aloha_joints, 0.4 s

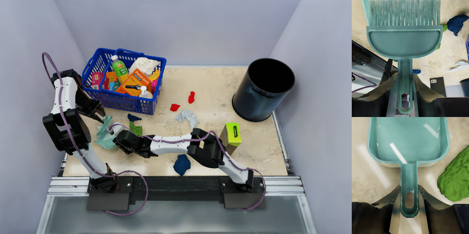R joints 75 132 95 -3 15 11, 191 256 59, 44 65 -62, 82 -57 0, 26. L joints 19 105 93 -89 10 -43, 272 345 170, -13 -21 -97, 89 -45 -2, 21. Camera -163 9 978, 48 -1 -88, 0 -100 1
[0.331, 1.832, 1.623, -1.551, 0.166, -0.758, 0.24, 1.306, 2.298, 1.662, -0.050, 0.270, 0.200, 0.29]

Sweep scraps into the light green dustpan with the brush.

[0.338, 1.840, 1.705, -1.521, 0.104, -0.812, 0.00, 1.303, 2.267, 1.599, -0.016, 0.267, 0.201, 0.00]
